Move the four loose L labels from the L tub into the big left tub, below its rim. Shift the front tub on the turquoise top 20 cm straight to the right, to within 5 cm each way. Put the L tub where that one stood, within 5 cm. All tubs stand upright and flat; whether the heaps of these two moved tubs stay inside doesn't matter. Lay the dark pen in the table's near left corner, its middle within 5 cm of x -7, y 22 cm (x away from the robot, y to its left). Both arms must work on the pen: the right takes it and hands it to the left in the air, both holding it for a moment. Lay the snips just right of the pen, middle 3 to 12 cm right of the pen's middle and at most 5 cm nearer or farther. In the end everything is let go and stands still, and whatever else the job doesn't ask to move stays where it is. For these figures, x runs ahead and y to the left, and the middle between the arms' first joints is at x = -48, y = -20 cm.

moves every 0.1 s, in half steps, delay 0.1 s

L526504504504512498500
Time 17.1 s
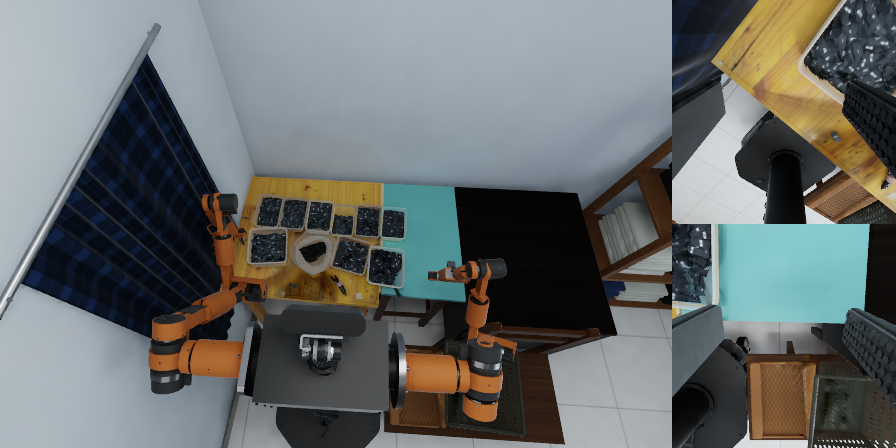C562 R604833366502597525600501490073e619813302 L405829394501600496580502560072e419800345

L555506510508528497500
L591512516512544495492
L615516518516556493492
L630518519517564491488e506522474
L632518519517564491493e489520481
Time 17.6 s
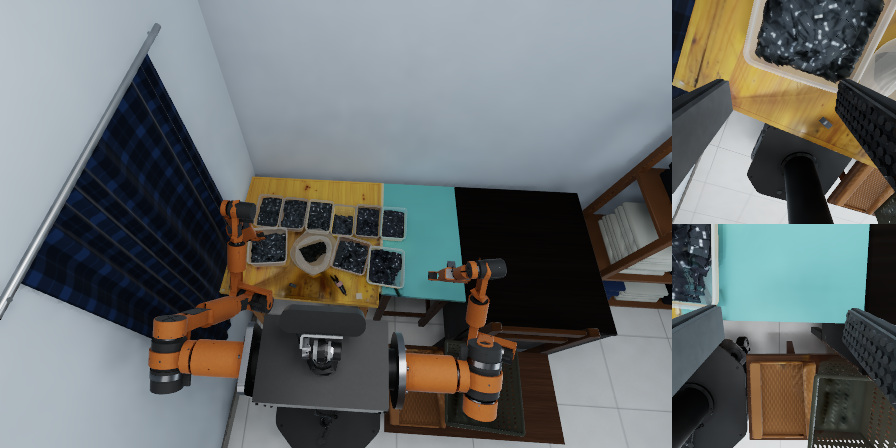C562 R604833366502597525600501490073e619813302 L429833399507600506597492523062e424804339

L630520519517564491490
L632518519517566491494
L634518519517566491490
L634518519519564491494e475498516
L632518519520564493490e466490528
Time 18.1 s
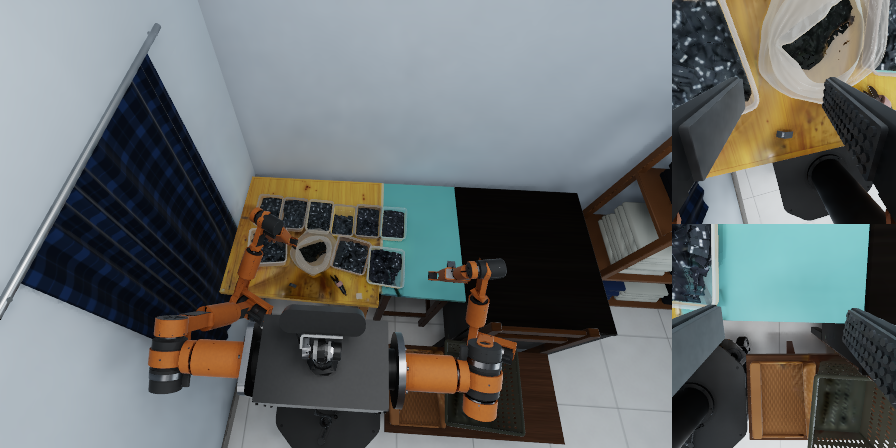C562 R604833366502597525600501490073e619813302 L465839404523596514591484462047e423806338

L630520519518566493494
L632516521517564491490
L632516521519564491494
L632516521520564493490e503456552
L632514521518562493494e510442561
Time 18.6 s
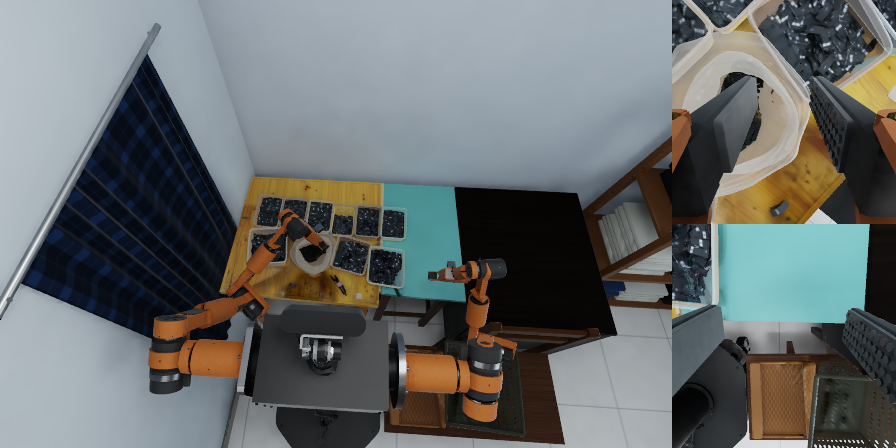C562 R604833366502597525600501490073e619813302 L499845408538592511551489415034e423800345

L630518521519562491490
L628526522517560491495
L603560513512542495495
L581586511508524495500e553452519
L552592501504512498500e541466511
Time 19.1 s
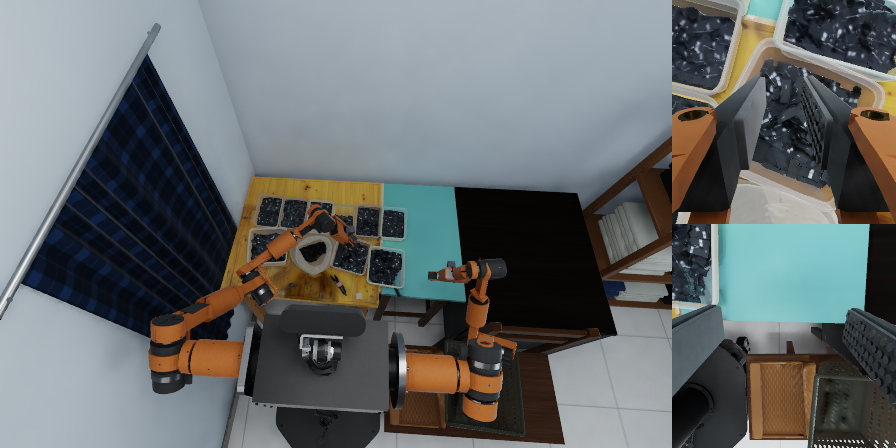C562 R604833366502597525600501490073e619813302 L528860411547588503509498400023e433788354

L528580504
L516558499
L508538499
L504516504
Le501488510
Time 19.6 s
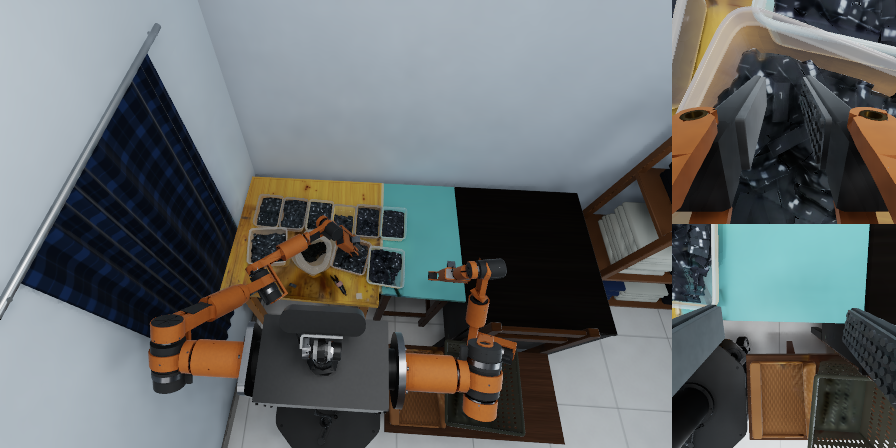C562 R604833366502597525600501490073e619813302 L531875412547588503508499400023e440784354

L502496502e499490510
L502494504
L500496504
L502494502
hold
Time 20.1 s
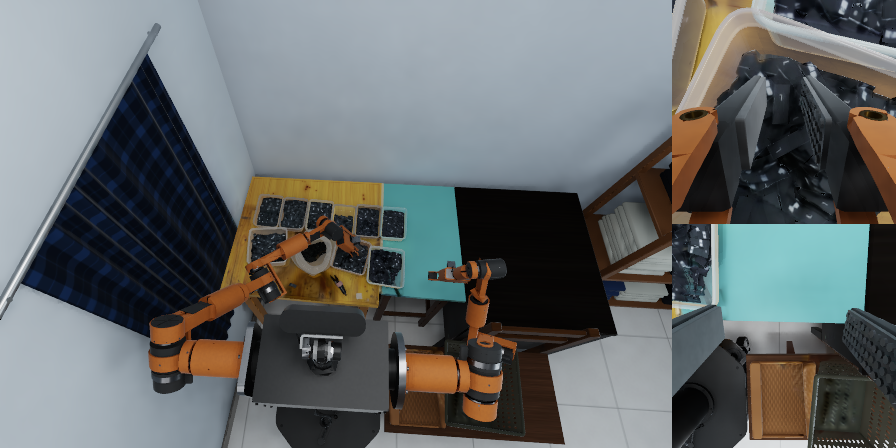C562 R604833366502597525600501490073e619813302 L531874412547588503508499400023e440783355

hold
L500502502
L500504502
L500504502
hold
L500502502
L500504502e503486510
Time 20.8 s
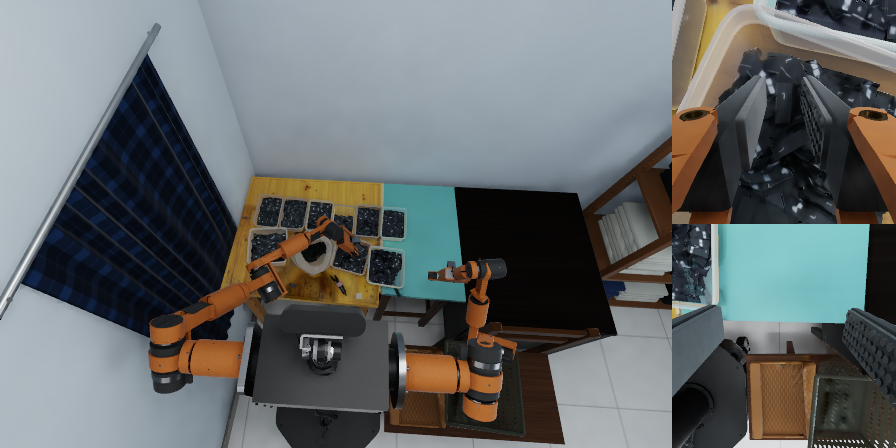C562 R604833366502597525600501490073e619813302 L531875412547588503508499400023e440782355

L500502502e503486510
L498500504
L500502502
L500502500
L500502500
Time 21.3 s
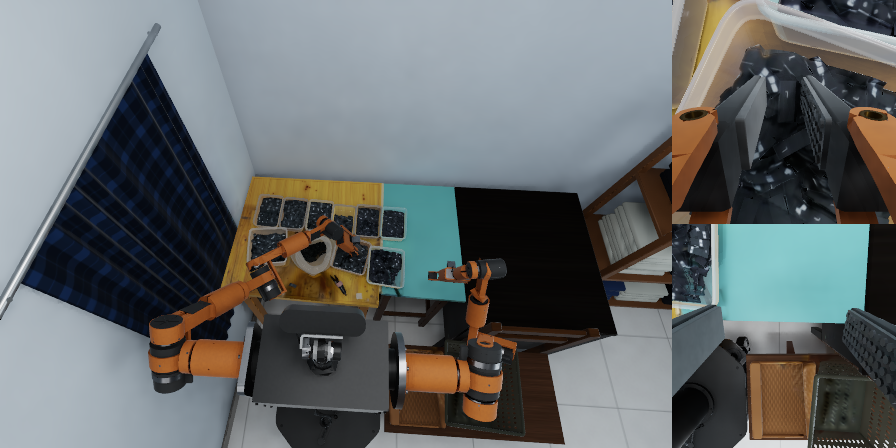C562 R604833366502597525600501490073e619813302 L531876413547588503508499400023e441780357

L500504500
hold
hold
L500502500
L500504500
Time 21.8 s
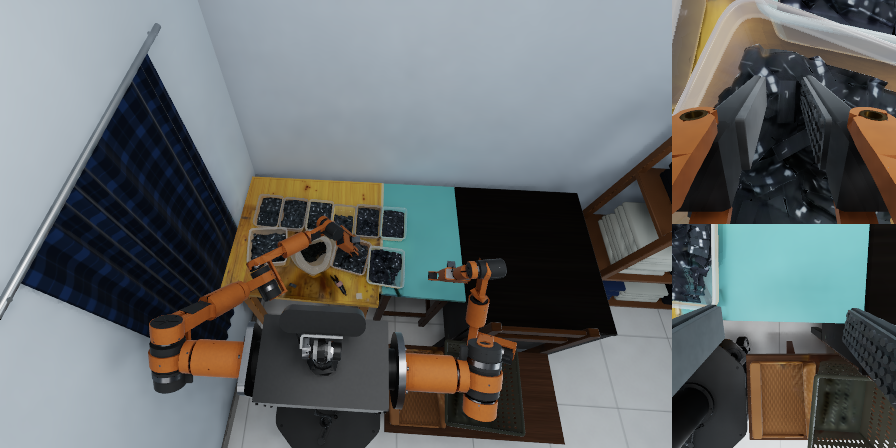C562 R604833366502597525600501490073e619813302 L531877413547588503508500400023e441780357

hold
L502502500
L500504500
hold
hold
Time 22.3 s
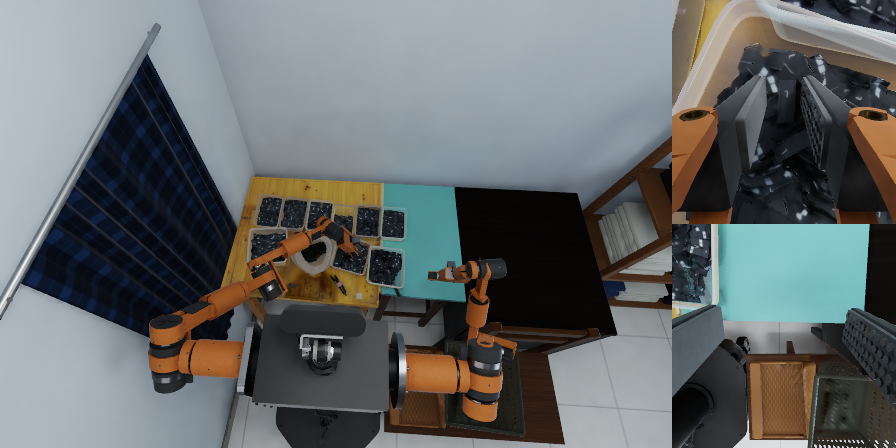C562 R604833366502597525600501490073e619813302 L531877413547588503508500400023e442779356

L500504500
L500504500
hold
hold
hold
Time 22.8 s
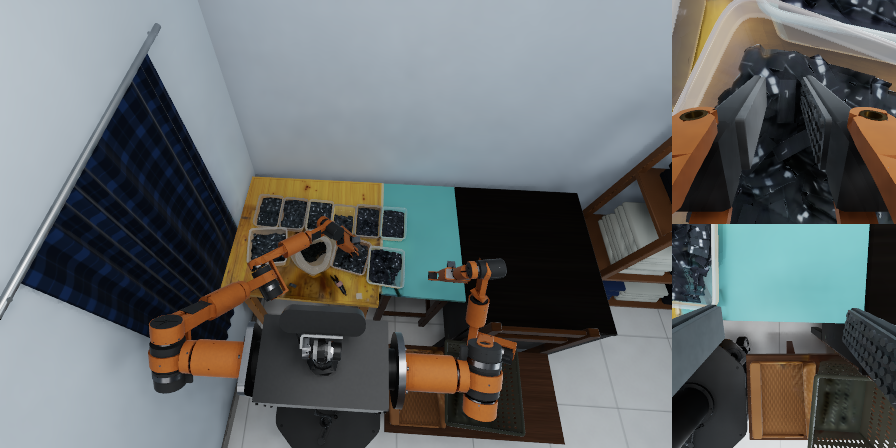C562 R604833366502597525600501490073e619813302 L531877413547588503508500400023e442779357

hold
L500498500500500500487
L500496500500500500487
L500498500500500500481
L500502500500500500490
L500502500500500500491
L500498500500500500491
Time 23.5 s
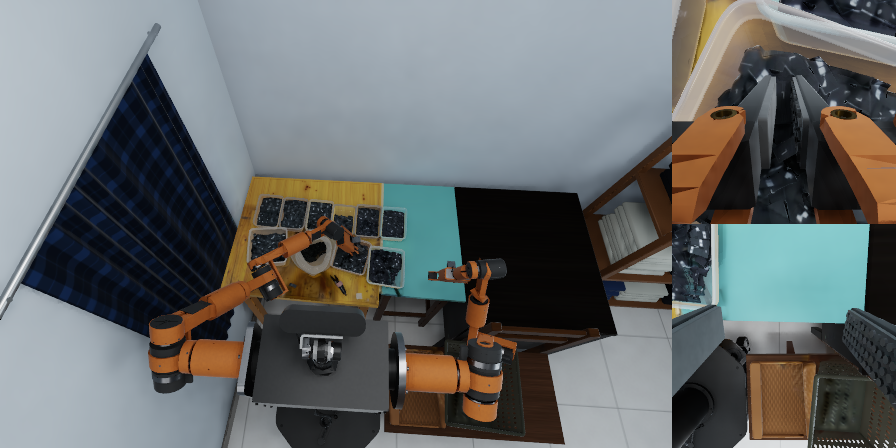C562 R604833366502597525600501490073e619813302 L532877413548588503508500400010e440780357

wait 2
L498476500500500500507
L494450500
L480416503
L472390502
L438398502499496510500
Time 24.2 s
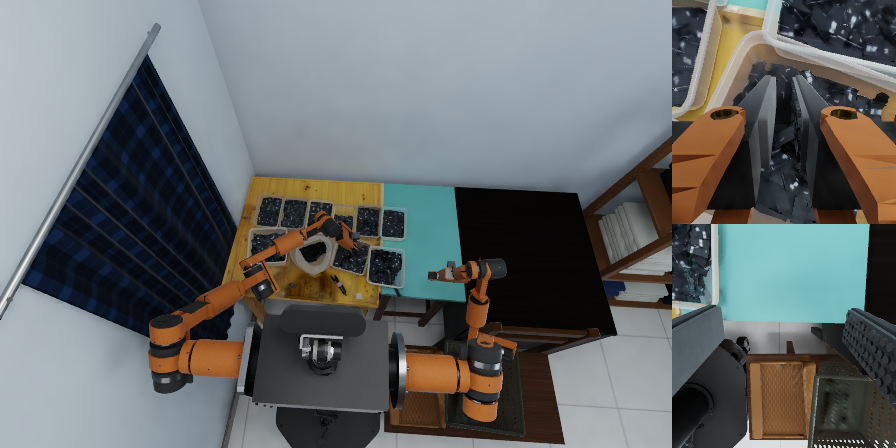C562 R604833366502597525600501490073e619813302 L529860413548588503508499400010e432782359

L408414502497492518500
L382452502496490524500e449500513
L368484499494488530500e458506505
L363500495492486533500
L364500497492486533500
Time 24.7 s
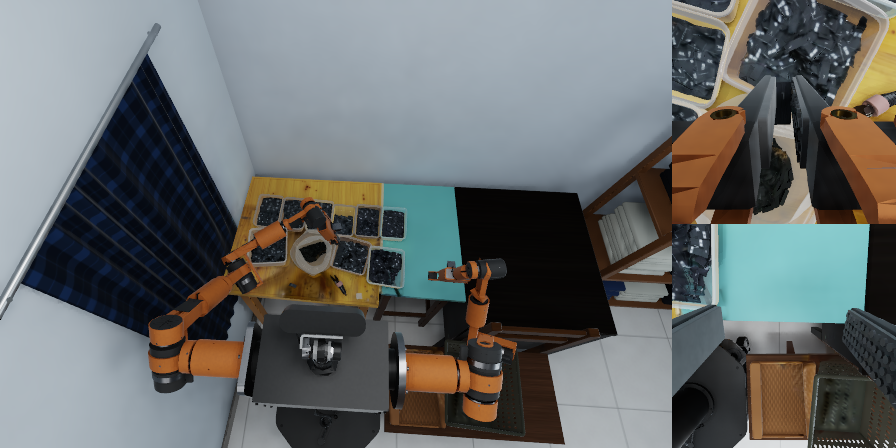C562 R604833366502597525600501490073e619813302 L502849412528596502518497402010e419781363

L364498499492486533500
L366498497492486531500e472504500
L366498497492486531500e476508498
L365500495492486533500
L366500497492486533500
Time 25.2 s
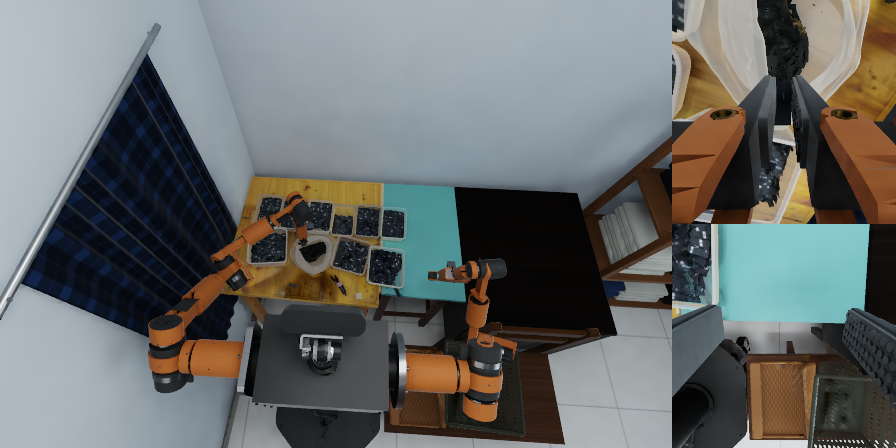C562 R604833366502597525600501490073e619813302 L463849411496600495533496406010e410781364

L366500497492486533500
L390534497494488524500e481518489
L412566500495492518500e491534479
L450582495497496510500
L480584499
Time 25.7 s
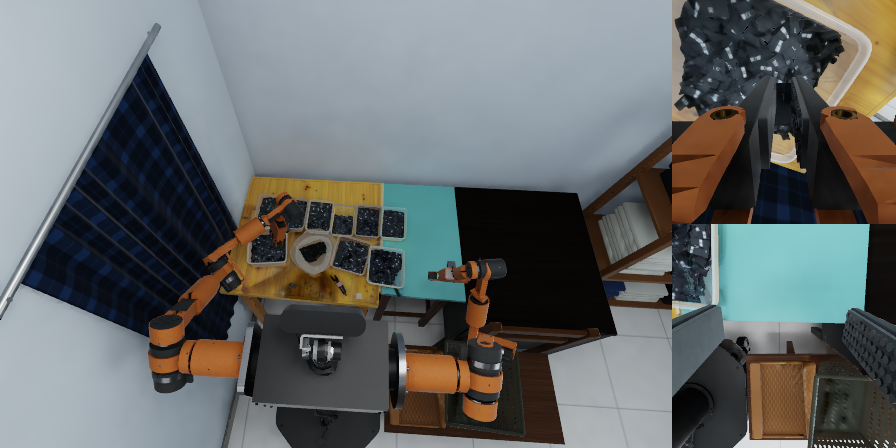C562 R604833366502597525600501490073e619813302 L438858411478597489541499409010e405783363

L492564501
L494542498
L496520500502500500514
L500504502502500500514e505510492
L500500500500500500511e508508493
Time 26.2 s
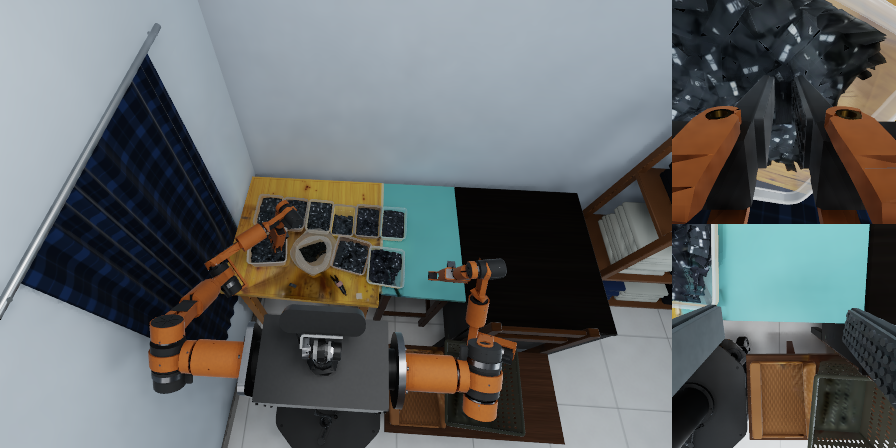C562 R604833366502597525600501490073e619813302 L435870411477597489541500409020e405787361

hold
hold
hold
L502474500
L506448500
L520416499
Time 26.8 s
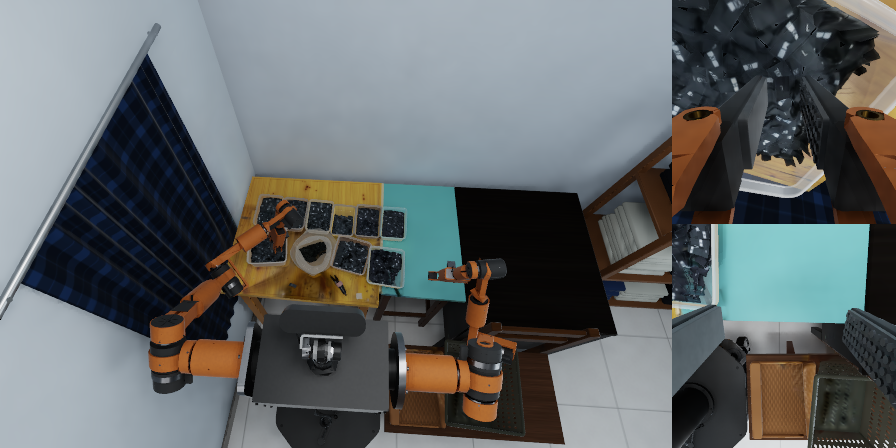C562 R604833366502597525600501490073e619813302 L436865410477597489541500409022e407787361

L532394496500502498500
L576422491503512488500
L611458487505518482500
L629484481505520478500
L633496479505520478500
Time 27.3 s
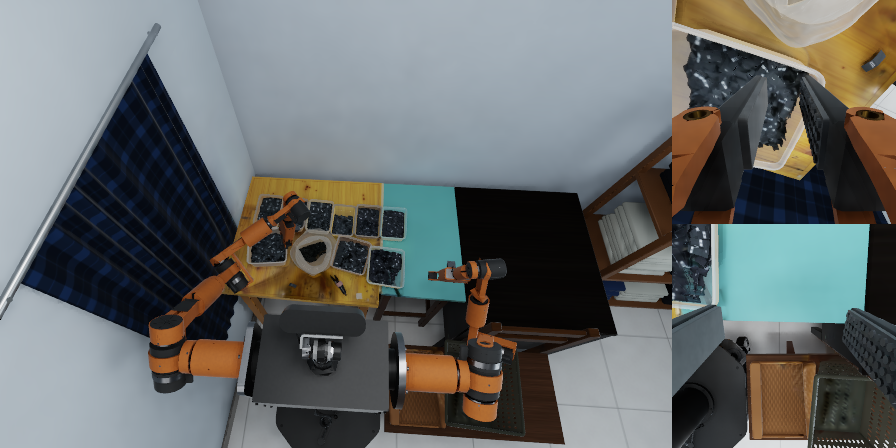C562 R604833366502597525600501490073e619813302 L458848408487599494531498405022e413783362

L631500477505520478500
L633500479505520478500
L633500479505520478500
L633500479505520478500
L629512479505518480500
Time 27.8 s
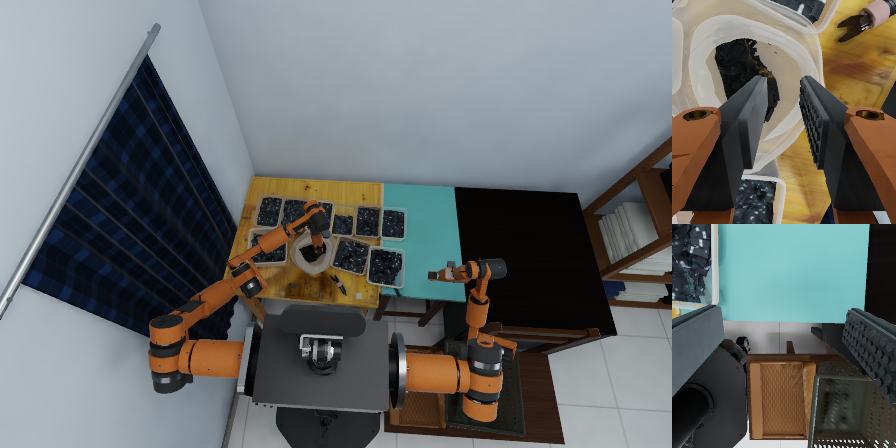C562 R604833366502597525600501490073e619813302 L493848402508600499512498401022e426785359

L629524481505518480500
L599564485503512486500
L567598490501506492500
L540600493
L524588496
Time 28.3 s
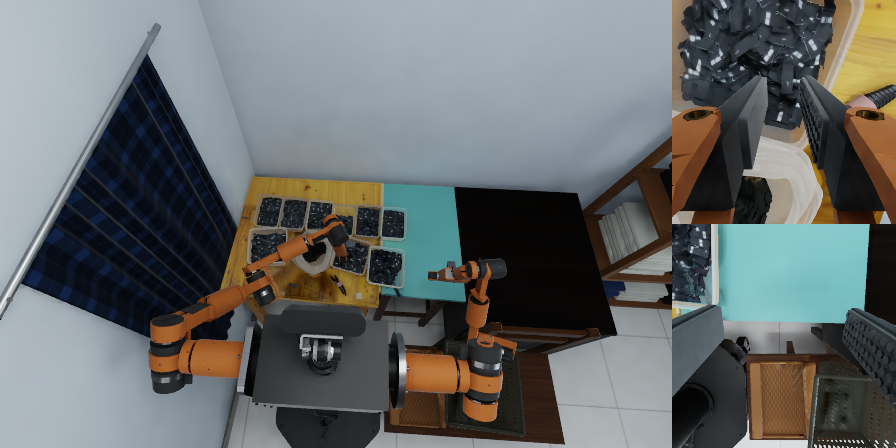C562 R604833366502597525600501490073e619813302 L515867399518598500503499400022e438786354

L512562497
L506540500
L502520498
L500504500
hold
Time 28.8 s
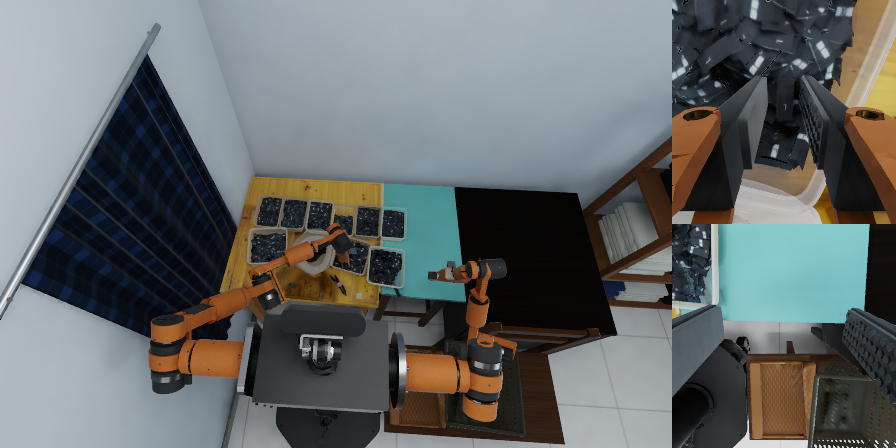C562 R604833366502597525600501490073e619813302 L517876399518598500503499400022e441786351

hold
L500502500
L500504500
L500504500
hold
L500502500
L500504500
hold
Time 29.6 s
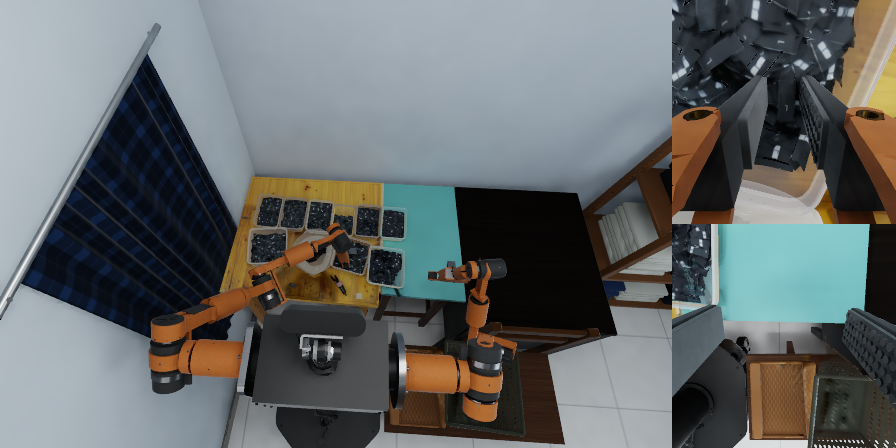C562 R604833366502597525600501490073e619813302 L517877399518598500503500400022e442786351

L500504500
hold
L500502500
L500504500
hold
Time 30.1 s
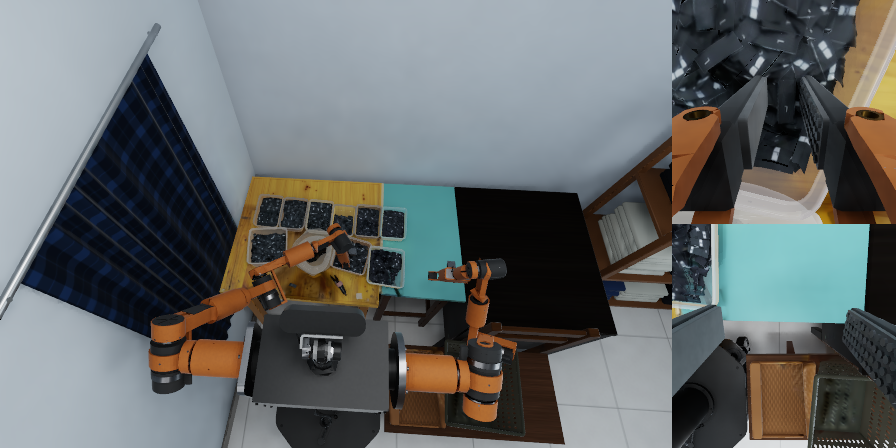C562 R604833366502597525600501490073e619813302 L517878399518598500503500400022e442786351

L500504500
hold
hold
hold
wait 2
L500498500500500500488
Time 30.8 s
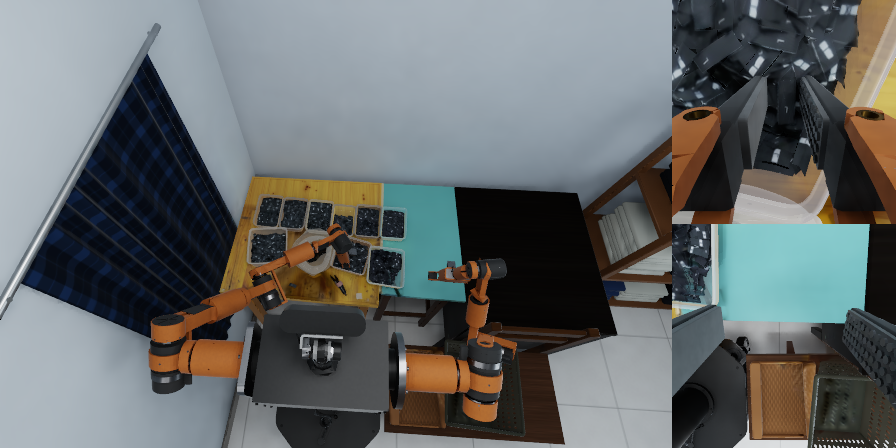C562 R604833366502597525600501490073e619813302 L517878399518598500503500400022e442786351

L500496500500500500488
L500498500500500500480
L500500500500500500490
L500500500500500500491
L500500500500500500491
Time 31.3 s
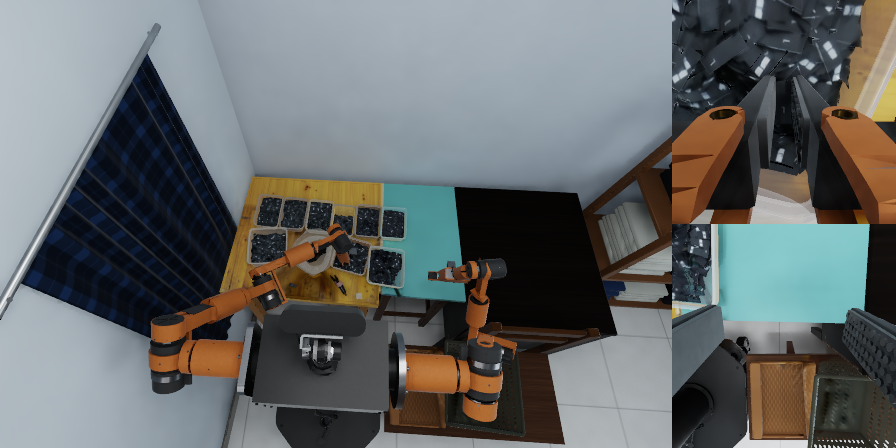C562 R604833366502597525600501490073e619813302 L517878399518598501502500400010e441786352

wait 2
L498474500500500500507
L494450500
L482416503
L474388502
L442394508498494506500
L415408512499490512500
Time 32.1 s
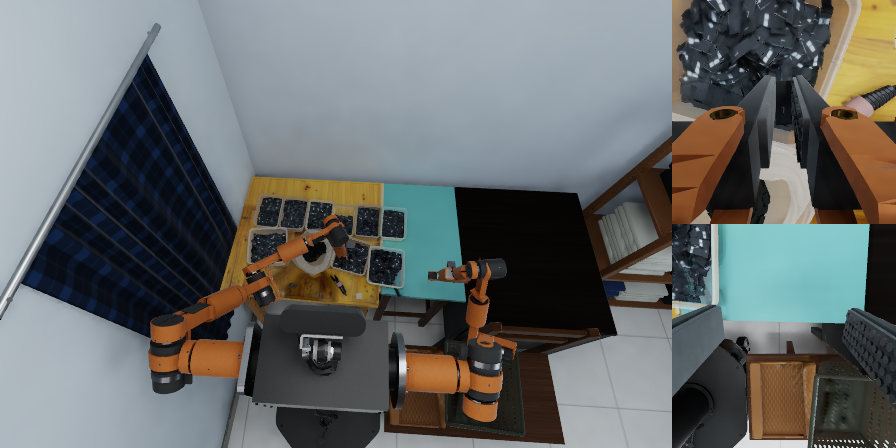C562 R604833366502597525600501490073e619813302 L511855399517599500504499400010e434786355

L387448518497486518500
L373482520495482520500
L365496519495478522500
L367498519495478522500
L367500519495480522500
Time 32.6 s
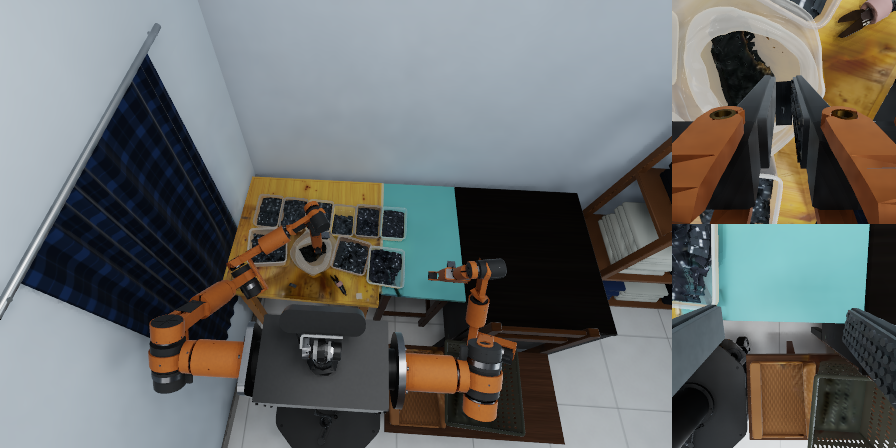C562 R604833366502597525600501490073e619813302 L478849404498600497522497402010e421785360

L365498519495480522500
L365500519494480524500
L367502519494480524500
L393534515497484518500
L413564512499486512500
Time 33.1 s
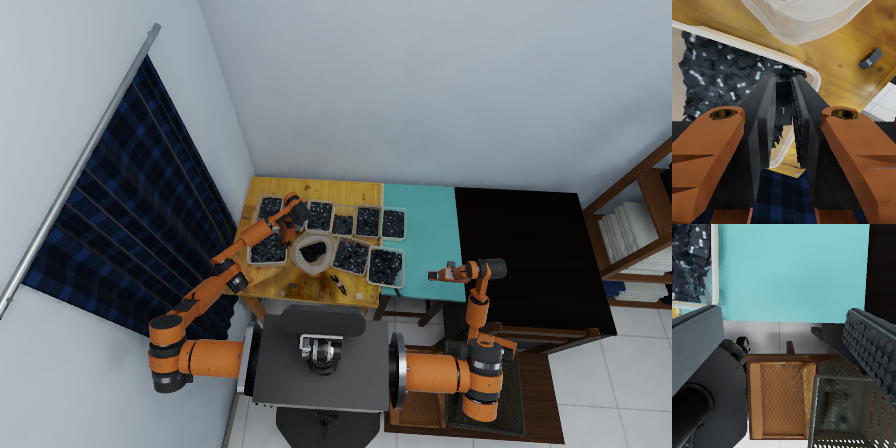C562 R604833366502597525600501490073e619813302 L445851409479597491538500408010e410784362

L448582505498492506500
L476586502
L492566499
L494542500
L498520500500500500514
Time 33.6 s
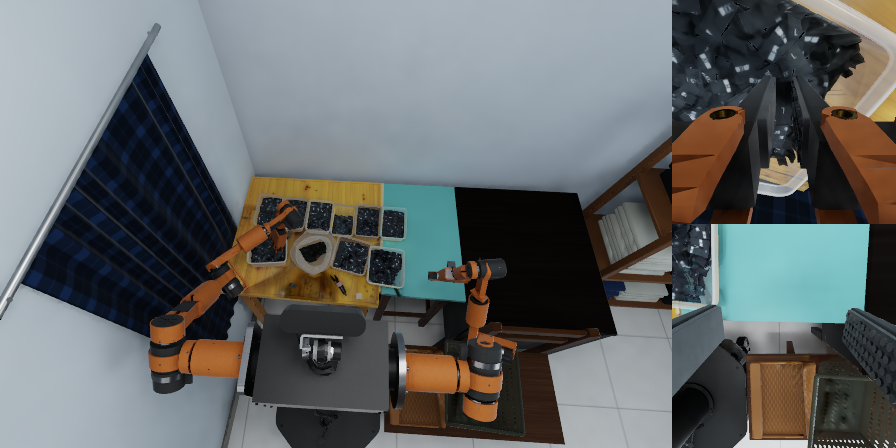C562 R604833366502597525600501490073e619813302 L437869409477597489542500409010e406788360

L500504500500500500514
L500500500500500500511
hold
hold
hold
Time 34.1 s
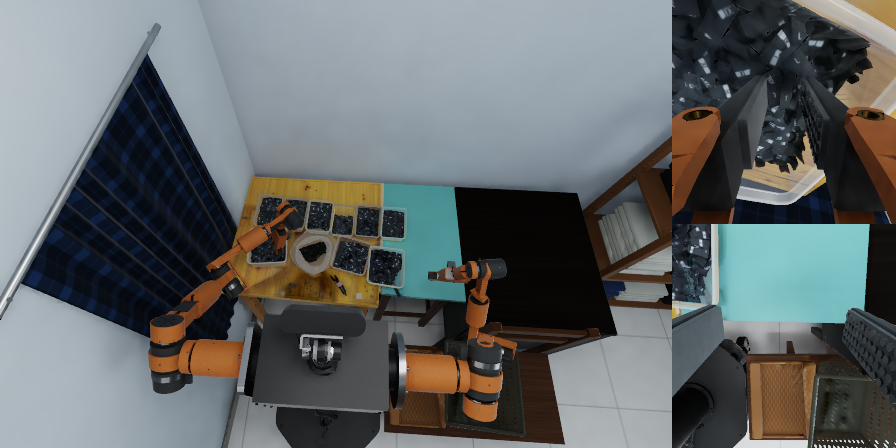C562 R604833366502597525600501490073e619813302 L437870409477597489542500409022e406788360

L504472500
L506444500
L526412500500504496500
L542390497500508494500
L586424494503518482505
L626466492504526470505
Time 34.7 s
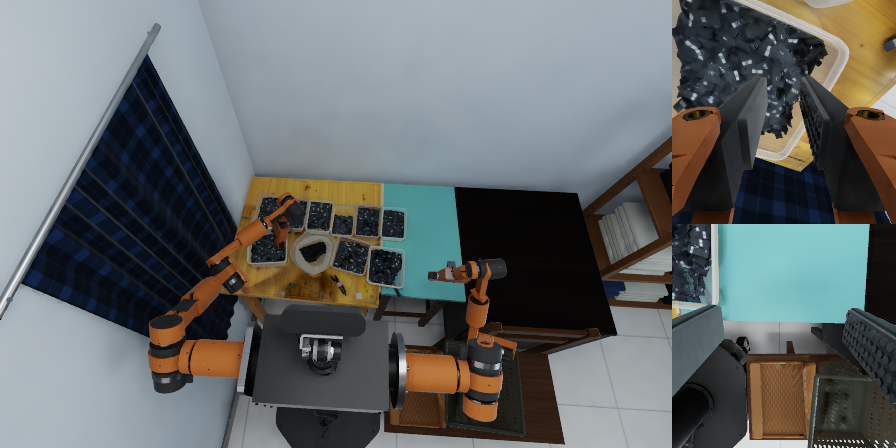C562 R604833366502597525600501490073e619813302 L447849409483598492535498406023e409784362

L639490485502530466507
L639498485504530468505
L641500485504530468507
L641500485502532466505
L641500485502530466507
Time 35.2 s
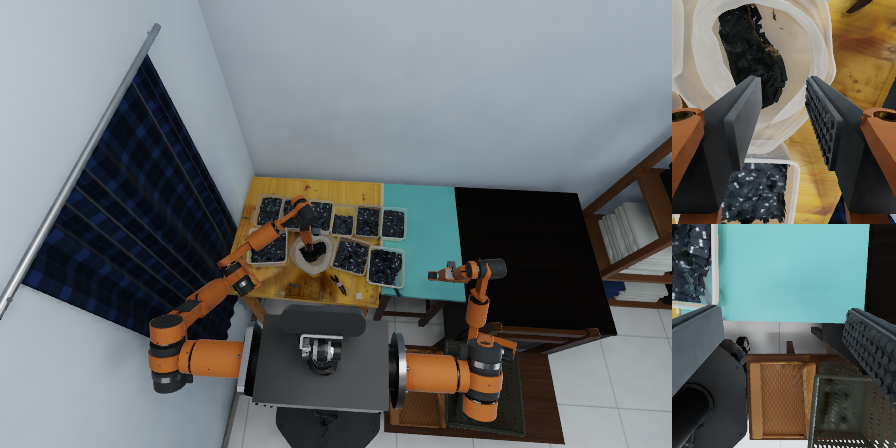C562 R604833366502597525600501490073e619813302 L485848405512599495505494400031e419785360

L641500485504530466505
L641508485504530466507
L637518483502528468505
L607560487501520478505
L582598491501510486500e547490491
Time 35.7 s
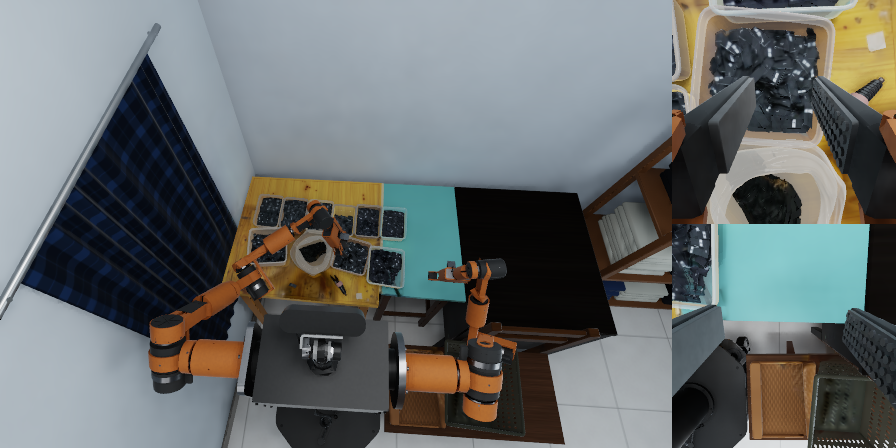C562 R604833366502597525600501490073e619813302 L520854402538592491478500402038e431784358

L550604493500504494500e542488493
L524596498
L514566499
L506544498
L502520500
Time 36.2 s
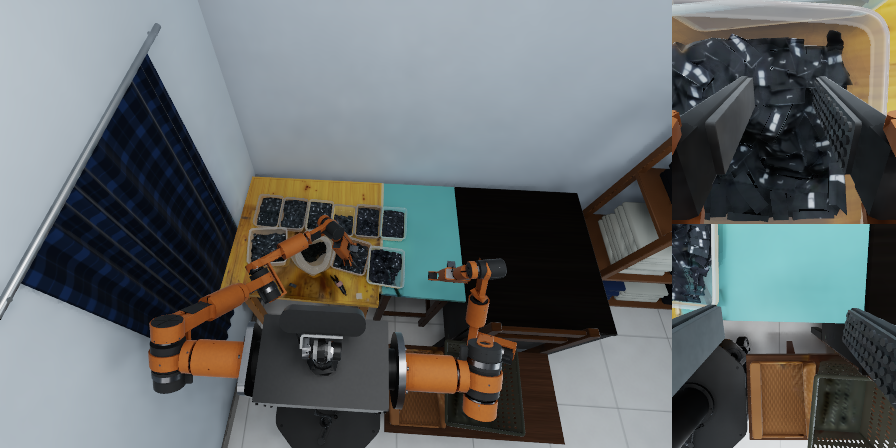C562 R604833366502597525600501490073e619813302 L526876400540591490476500403039e440782355

L502504500
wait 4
L500502498
L500504498
L500504498
L502502498
L500504498
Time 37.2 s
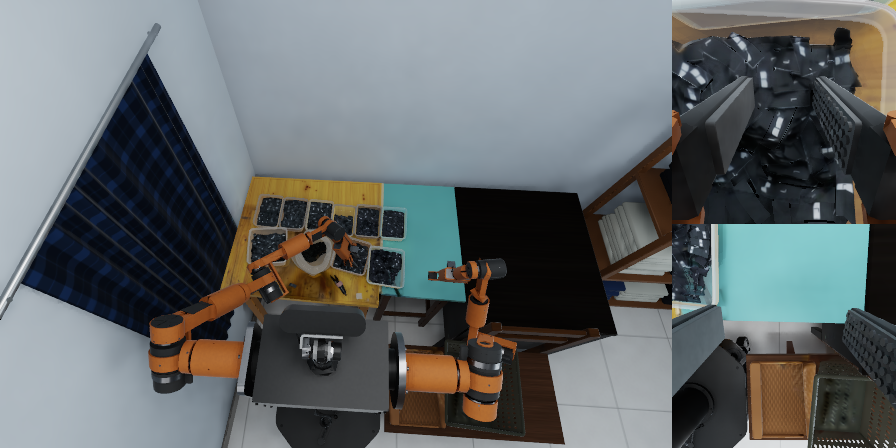C562 R604833366502597525600501490073e619813302 L527877401540591490476500403039e441782355

L500504498e497494508
Le497492508
L500502500
L500504500
L500500500
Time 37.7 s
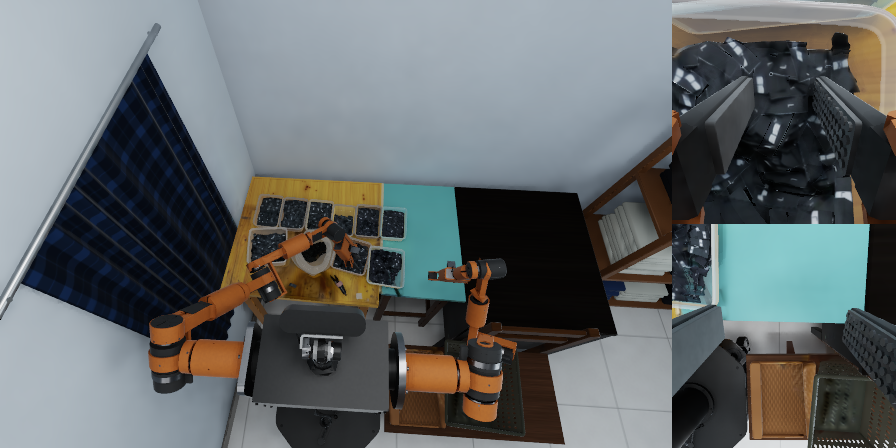C562 R604833366502597525600501490073e619813302 L527878400540591490476500403039e441781356

L500500500
hold
hold
L500498500
L500494500
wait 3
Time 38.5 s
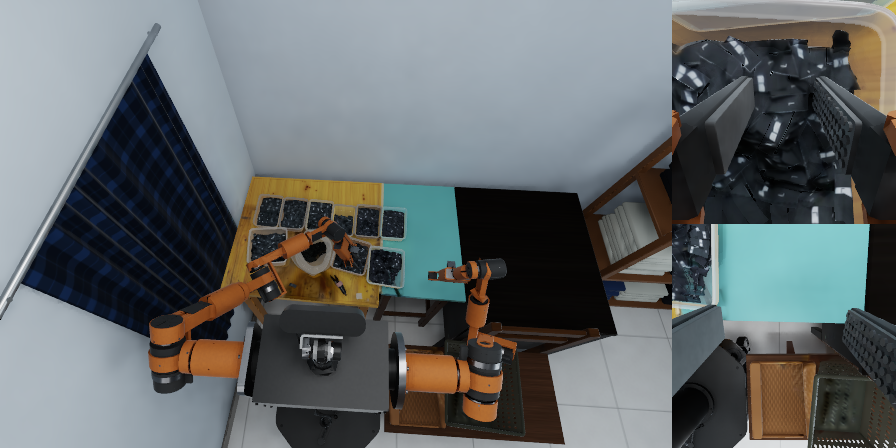C562 R604833366502597525600501490073e619813302 L527877400540591490477500403039e441781356

hold
L500502500
L498502500
L498502500
L498504502
hold
L498502500
L500504500
hold
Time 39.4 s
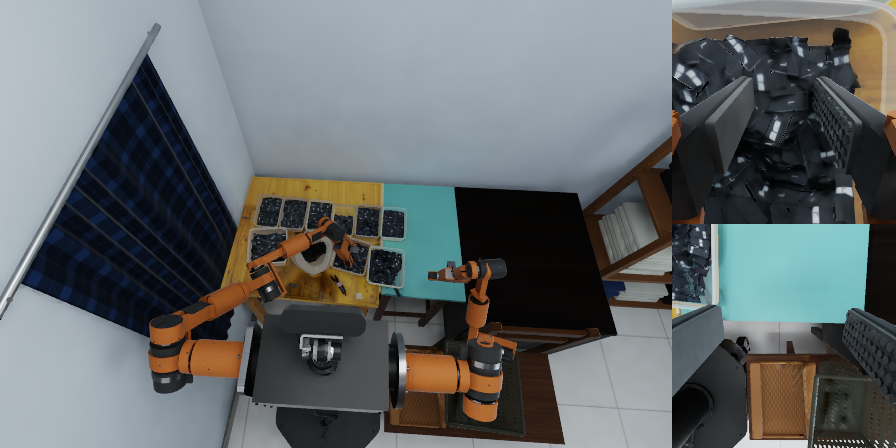C562 R604833366502597525600501490073e619813302 L527878400540591490476500403039e441781356

L500500500
hold
hold
hold
hold
L500500500500500500489
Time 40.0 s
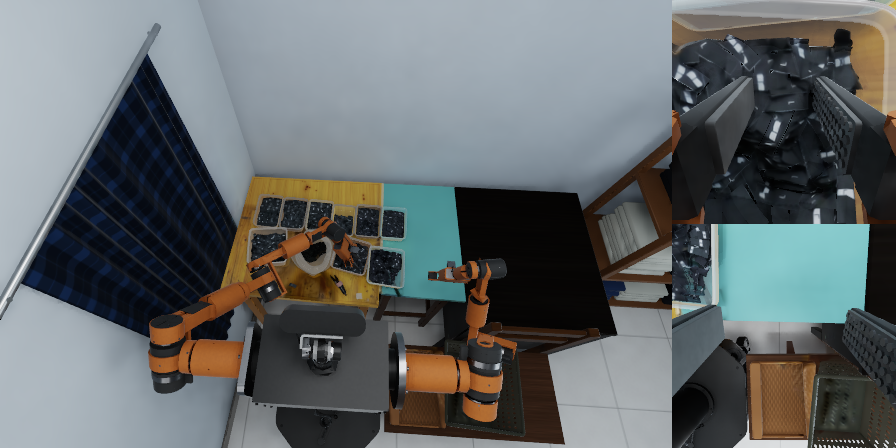C562 R604833366502597525600501490073e619813302 L527878400540591490476500403039e441781356

L500498500500500500489
L502496502500500500480
L500496500500500500489
L500496500500500500484
L498500498500500500490
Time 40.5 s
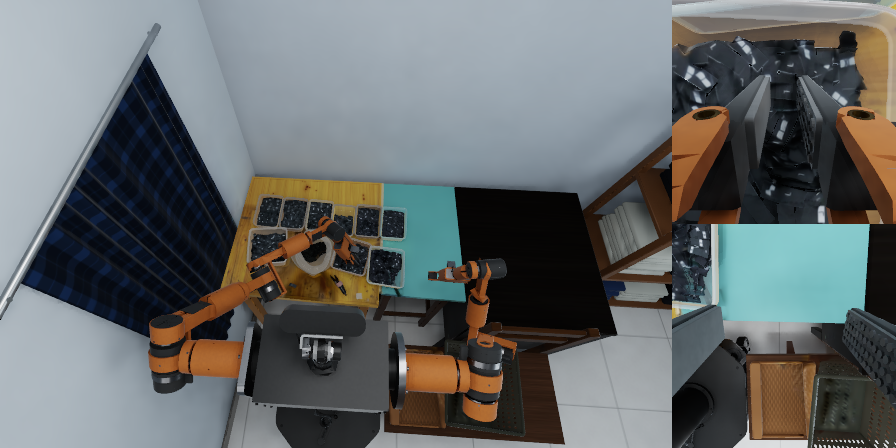C562 R604833366502597525600501490073e619813302 L527877401541591491476500403014e441781356

L500498500500500500486
L500500500500500500494
hold
hold
hold
